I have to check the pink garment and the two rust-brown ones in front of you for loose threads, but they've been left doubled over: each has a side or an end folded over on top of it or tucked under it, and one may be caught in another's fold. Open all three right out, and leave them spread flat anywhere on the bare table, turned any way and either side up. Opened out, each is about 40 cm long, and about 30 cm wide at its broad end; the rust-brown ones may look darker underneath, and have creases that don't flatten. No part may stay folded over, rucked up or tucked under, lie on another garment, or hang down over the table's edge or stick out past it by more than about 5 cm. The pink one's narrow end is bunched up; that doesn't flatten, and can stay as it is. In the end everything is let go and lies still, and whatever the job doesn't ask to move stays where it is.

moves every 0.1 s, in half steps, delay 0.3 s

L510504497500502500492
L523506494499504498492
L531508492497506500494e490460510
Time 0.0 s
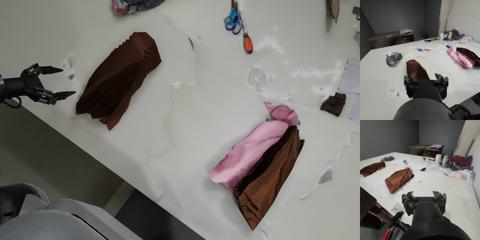C568 R627682212507559580600499492090e538656120 L415677356567557546555503416090e338648239

L531508492e486448512
L529512489498506501500
L531510488497506500500
L530510491497506500500e492464516
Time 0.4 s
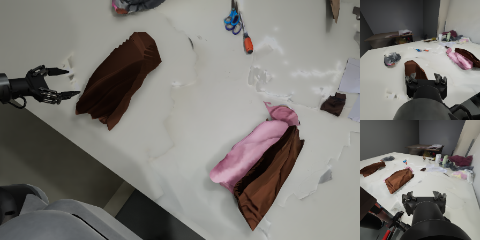C568 R627682212507559580600499492090e538656120 L420678356569557545553502415082e337645241

L527506493e492454513
L523510491498504501491
L527508490498506501491
L530510491497506500494
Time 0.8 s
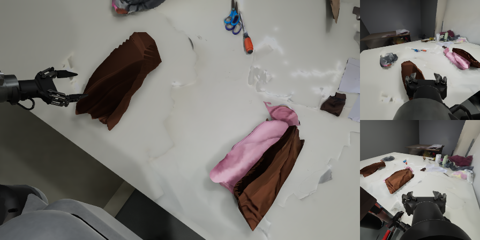C568 R627682212507559580600499492090e538656120 L425680354571557542550501414082e336640244

L530510491e495466521
L530510491497504500500e495460521
L531510488498508501500
L530508491499506498500
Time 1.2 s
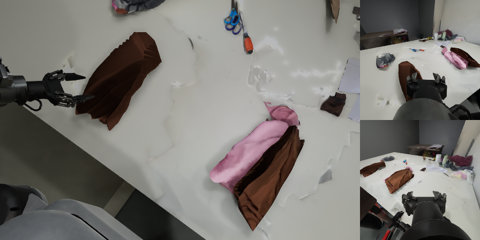C568 R627682212507559580600499492090e538656120 L430681353572558539548500412074e335636247

L526508491
L526508491497504500491e498482521
L527508490497506500491e499482526
L527508490498506501493
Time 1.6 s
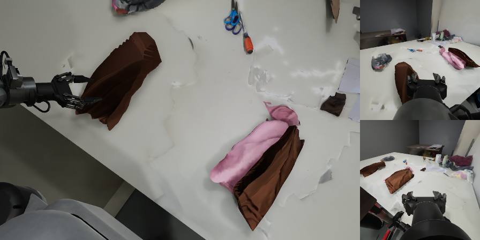C568 R627682212507559580600499492090e538656120 L436683352573558536545499411074e334632251

L530508491500506500500
L532510490497506500500
L530510491497506500500
L530508491
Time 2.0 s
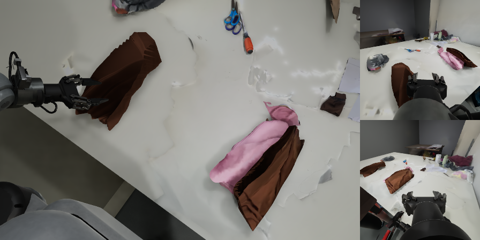C568 R627682212507559580600499492090e538656120 L441684351574558534543498410066e334630255

L526506491499504498500
L526506489499506498491
L527508490497506500491
L529508492497504500494
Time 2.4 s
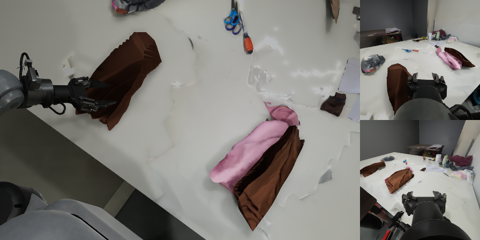C568 R627682212507559580600499492090e538656120 L447686349575558531540497408065e334630260

L529508492499504498500
L530508491499506498500
L532508490497506500500
L530508491
